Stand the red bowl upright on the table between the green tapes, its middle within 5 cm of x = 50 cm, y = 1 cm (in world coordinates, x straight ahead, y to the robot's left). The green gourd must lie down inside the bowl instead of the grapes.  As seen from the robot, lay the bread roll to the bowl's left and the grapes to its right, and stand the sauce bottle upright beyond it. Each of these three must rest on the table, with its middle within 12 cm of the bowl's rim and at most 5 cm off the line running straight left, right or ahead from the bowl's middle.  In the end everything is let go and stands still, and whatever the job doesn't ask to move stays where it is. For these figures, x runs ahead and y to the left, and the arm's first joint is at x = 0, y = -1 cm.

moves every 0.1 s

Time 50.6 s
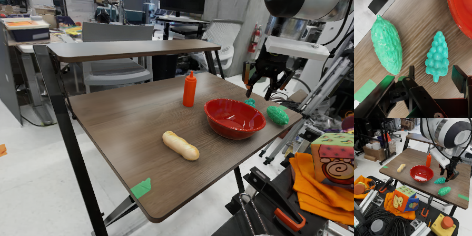C531 R572556387499600502400499506056e592410306

R540469476498485499500
R532484477498488499500
R526493482498490498500
R521496488499492498500
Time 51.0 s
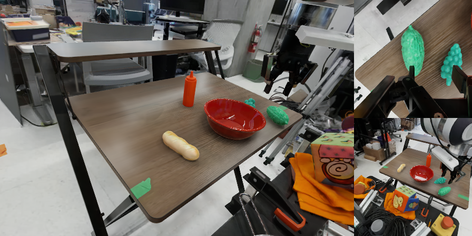C531 R581550381498600501400498496056e599403300

R517496493499493498500
R516496496500494498500
R515496498500494499500
R516496498500495499500
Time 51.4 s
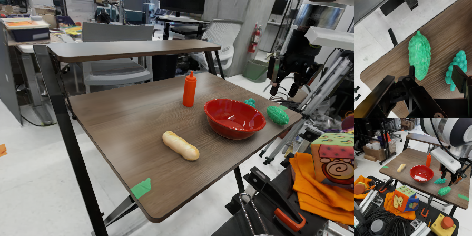C531 R584550379498600500400498492056e601402299

R516495498500495499500
R513496500501496499500
R509496501501496498500
R507496501501497498500
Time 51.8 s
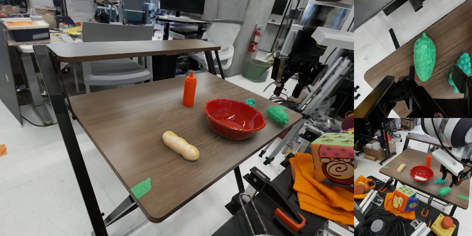C531 R586550378498600500401498490056e602401299

R506497502500497498500
R505497502
R505497502
R505498502
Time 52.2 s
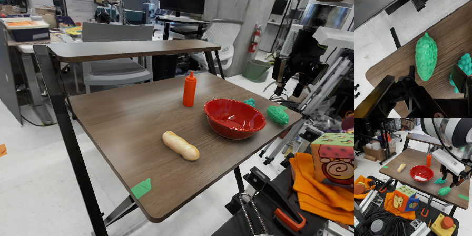C531 R587549378499600500401499488056e603401299

R503498501
hold
hold
hold
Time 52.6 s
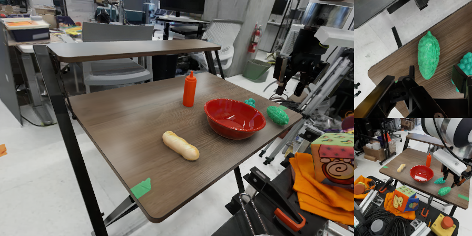C531 R588549379500600500401500487056e603401299

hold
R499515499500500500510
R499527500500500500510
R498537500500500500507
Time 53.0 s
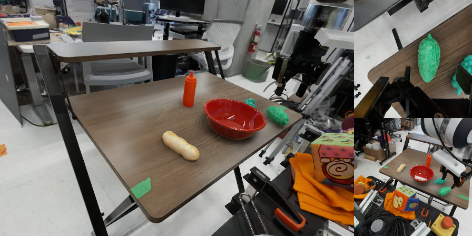C531 R588550378500600500401500487066e603401299

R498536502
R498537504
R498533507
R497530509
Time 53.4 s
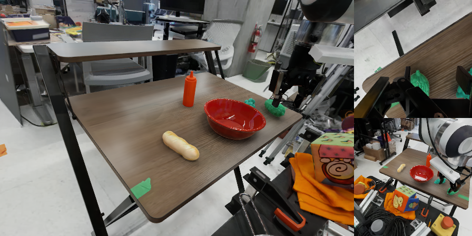C531 R588558376501600499401501487066e599405304

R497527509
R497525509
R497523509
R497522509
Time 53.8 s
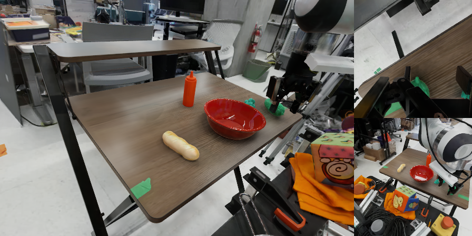C531 R588563376501600499401501487066e598407307

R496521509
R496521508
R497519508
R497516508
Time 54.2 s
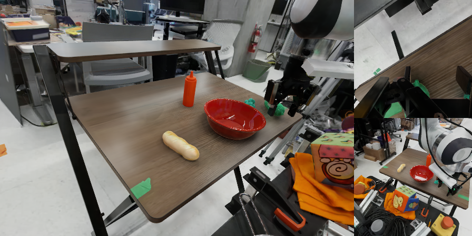C531 R588565376501600499401501486066e597409308

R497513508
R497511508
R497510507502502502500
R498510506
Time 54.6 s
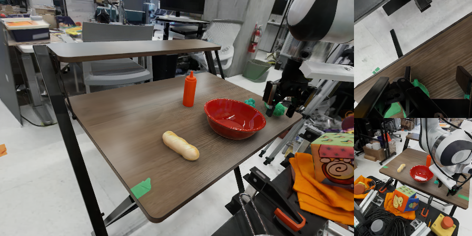C531 R587567377500600500401500487066e597410310

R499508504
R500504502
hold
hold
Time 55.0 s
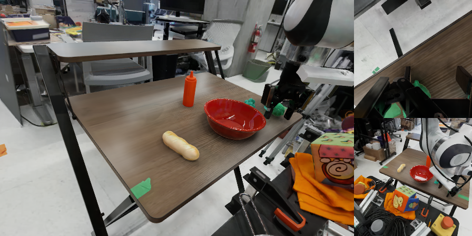C531 R587569378500600500401500488066e596412312

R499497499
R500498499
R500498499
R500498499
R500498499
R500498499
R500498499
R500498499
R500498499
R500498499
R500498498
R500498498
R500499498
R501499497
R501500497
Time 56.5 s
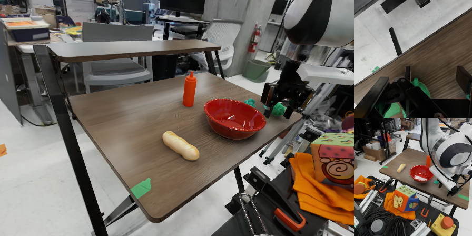C531 R587569379499600501401499488066e596412311

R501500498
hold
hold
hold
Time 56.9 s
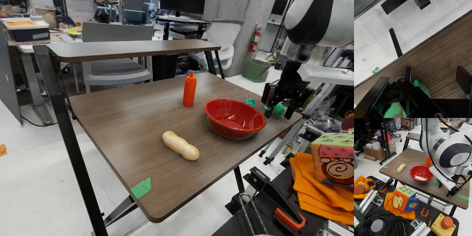C531 R587569378499600500401499488066e596412311

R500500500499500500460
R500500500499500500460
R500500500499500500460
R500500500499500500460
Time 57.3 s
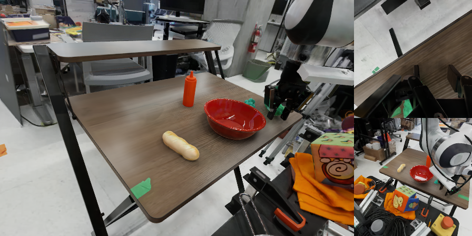C531 R587569378499600500401499488039e596412311

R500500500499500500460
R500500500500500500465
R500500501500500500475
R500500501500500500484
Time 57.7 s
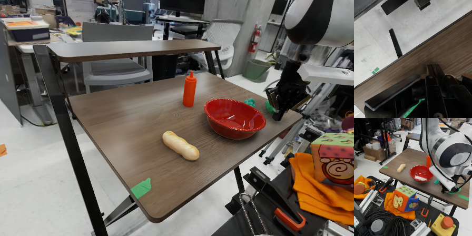C531 R587569378499600500401499488003e596412311

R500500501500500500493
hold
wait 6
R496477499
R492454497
